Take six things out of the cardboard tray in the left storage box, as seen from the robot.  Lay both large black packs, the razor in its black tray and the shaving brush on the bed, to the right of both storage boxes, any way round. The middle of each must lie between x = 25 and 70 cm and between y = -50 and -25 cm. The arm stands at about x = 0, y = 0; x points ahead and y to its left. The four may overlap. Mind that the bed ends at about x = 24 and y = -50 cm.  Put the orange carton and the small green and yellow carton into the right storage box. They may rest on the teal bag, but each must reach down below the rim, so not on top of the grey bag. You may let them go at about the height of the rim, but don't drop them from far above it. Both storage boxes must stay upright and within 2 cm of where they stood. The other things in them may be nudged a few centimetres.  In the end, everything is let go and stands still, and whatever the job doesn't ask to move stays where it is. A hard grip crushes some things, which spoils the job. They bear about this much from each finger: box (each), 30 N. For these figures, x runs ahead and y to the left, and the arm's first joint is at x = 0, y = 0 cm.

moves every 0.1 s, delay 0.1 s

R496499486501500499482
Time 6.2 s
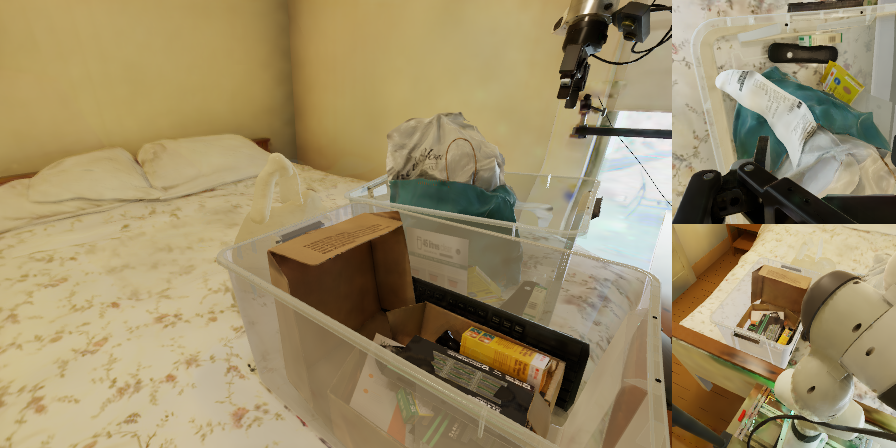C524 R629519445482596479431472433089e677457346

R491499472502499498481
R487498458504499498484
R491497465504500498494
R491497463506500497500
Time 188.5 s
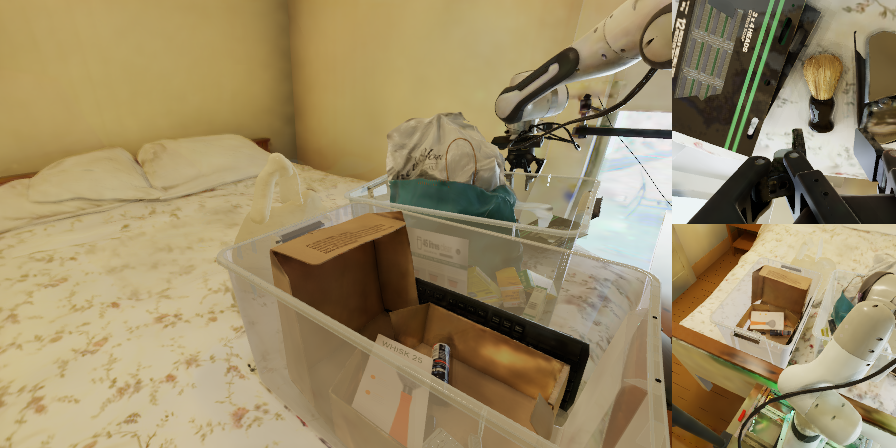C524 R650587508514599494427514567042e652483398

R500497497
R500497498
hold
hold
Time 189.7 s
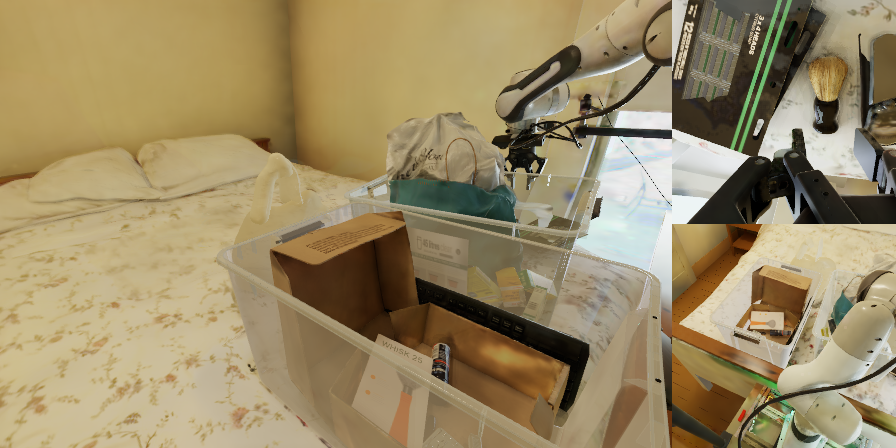C524 R650586506514599494427515567042e652482397

hold
hold
hold
hold
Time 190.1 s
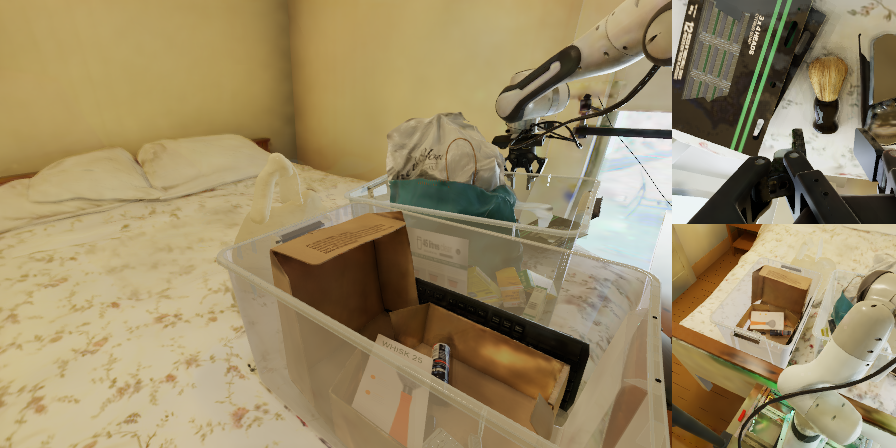C524 R650586506514599494427515567042e652482397

hold
hold
hold
hold
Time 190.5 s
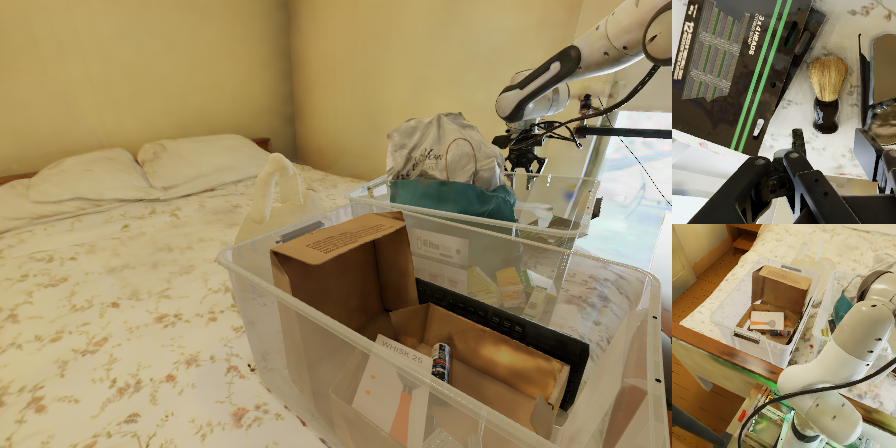C524 R650586506514599494427515567042e652482397

done
